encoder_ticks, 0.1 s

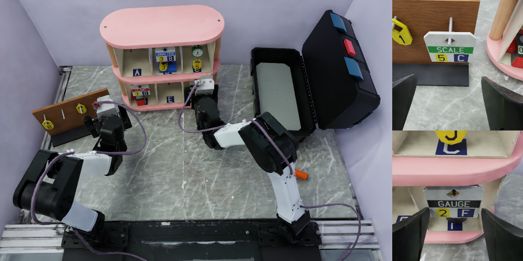R joints 38 124 66 57 33 -1, 500 -24 139, 100 9 1, 9 -100 1, 64. L joints -16 86 25 44 -39 -9, 385 301 118, 90 40 -20, 40 -92 -1, 79. Camera -185 13 961, 52 -3 -85, -2 -100 2
2485,3456,2795,2696,2428,2035,64,1860,3028,2336,2544,1602,1942,79

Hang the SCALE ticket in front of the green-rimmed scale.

2479,3471,2811,2693,2420,2034,23,1860,3028,2336,2544,1602,1942,80
